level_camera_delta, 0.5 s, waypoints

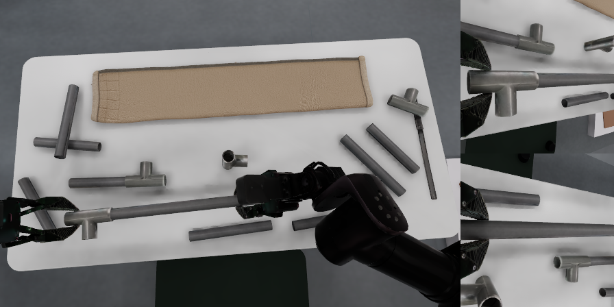R 40 736 53, -53 85 -6, -10 1 99, 27. L -339 731 12, 64 77 7, 13 -2 -99, 32. Camera 842, 3 97 22, 100 -3 0

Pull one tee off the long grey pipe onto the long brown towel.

R499499500500500500473 L474500497500500501468
